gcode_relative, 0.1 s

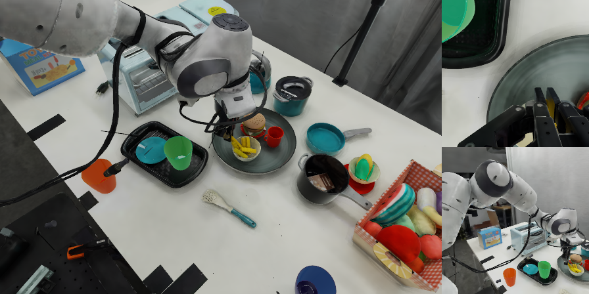R 662 41 65, 1 0 -100, 95 32 0, 10. Camera 305 -293 688, 41 42 -81, 71 -70 0

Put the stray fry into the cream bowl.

G91 G1 X-1.0 Y2.5 Z3.5 A0.0 B0.0 C0.0 S0.5
